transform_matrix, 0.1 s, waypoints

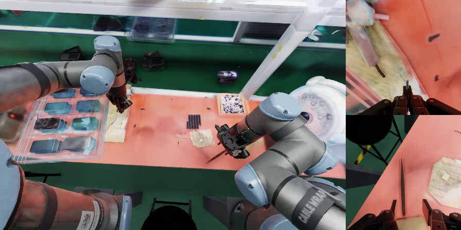R 262 -219 57, -11 17 -98, 85 53 0, 45. L 412 246 64, -26 13 -96, -44 -90 0, 3. Camera 110 -25 673, 43 4 -90, 6 -100 -2
right matrix: -0.521 0.846 -0.114 0.262 0.828 0.533 0.172 -0.219 0.206 -0.005 -0.979 0.057; gripper: 0.045
left matrix: 0.857 -0.443 -0.265 0.412 -0.424 -0.897 0.127 0.246 -0.293 0.004 -0.956 0.064; gripper: 0.003

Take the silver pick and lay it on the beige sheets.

right matrix: -0.538 0.835 -0.119 0.256 0.817 0.551 0.169 -0.234 0.207 -0.006 -0.978 0.039
left matrix: 0.846 -0.464 -0.261 0.418 -0.444 -0.886 0.136 0.259 -0.294 0.001 -0.956 0.047; gripper: 0.000
